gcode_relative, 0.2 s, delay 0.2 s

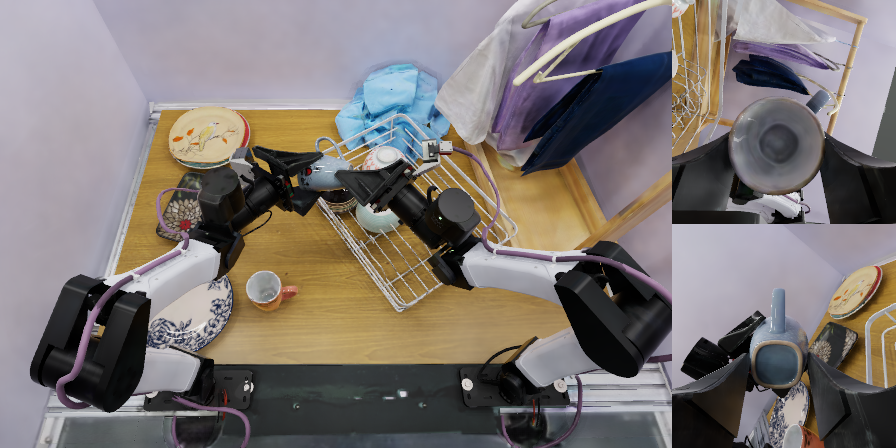R 326 13 263, 70 68 21, 52 -29 -81, 53. L 345 72 251, 70 -71 -5, 23 15 96, 69. Camera -111 42 853, 49 -1 -87, -1 -100 0

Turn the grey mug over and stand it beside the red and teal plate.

T1 G91 G1 X0.0 Y0.0 Z0.0 A0.1 B-0.2 C0.0 S70.3
T2 G91 G1 X0.0 Y0.0 Z0.0 A0.0 B0.0 C0.0 S27.4
